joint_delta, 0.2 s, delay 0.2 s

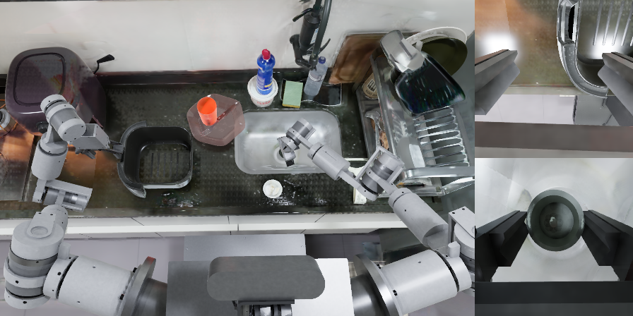R joints 145 -92 -133 -34 25 69 118, 521 -178 -136, 26 -11 -96, -92 -31 -22, 51. L joints 50 69 -83 -111 -49 139 -51, 392 468 205, -1 -1 -100, -1 -100 1, 74. Camera -14 37 1298, 34 0 -94, -1 -100 0

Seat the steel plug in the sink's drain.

R501498499500501498500492
